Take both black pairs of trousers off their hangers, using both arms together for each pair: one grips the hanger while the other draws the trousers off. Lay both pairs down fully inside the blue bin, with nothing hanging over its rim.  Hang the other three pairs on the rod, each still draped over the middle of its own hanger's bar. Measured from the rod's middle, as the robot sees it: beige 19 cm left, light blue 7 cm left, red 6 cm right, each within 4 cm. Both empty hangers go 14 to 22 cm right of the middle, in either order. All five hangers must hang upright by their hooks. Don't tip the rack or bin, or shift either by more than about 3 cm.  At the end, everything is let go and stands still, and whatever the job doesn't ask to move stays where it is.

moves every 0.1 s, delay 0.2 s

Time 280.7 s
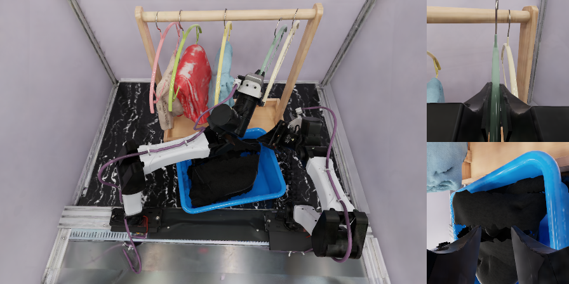C560 R548693366443550565568573504039 L536622381539456581590501457011

R546469470507514480500 L501489504501503500490
R551480456507519477500 L501491503501503501490
R548489452506521478500 L500491503
R542494454504521481500 L500491503
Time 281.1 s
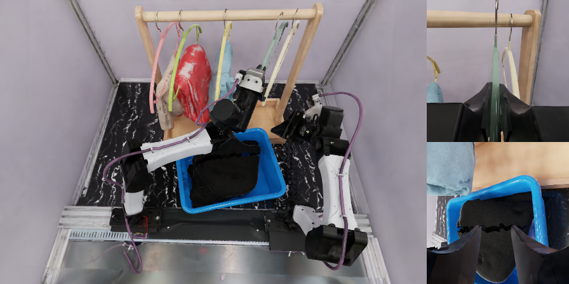C560 R559678363456550574579561506039 L537621383538455581590500457011

R530498467502516487500 L499491503
R522499477501513492500 L499493502
R514501488500508495500 L500496501
R509502495499505498500
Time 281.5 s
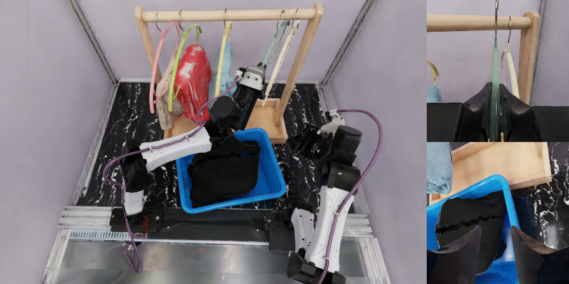C560 R570673348481548586590544495039 L537619383540455580590501455011

R506501498500504499500
R505500500500503500500
R505499500500503500500
R505499500500503500500
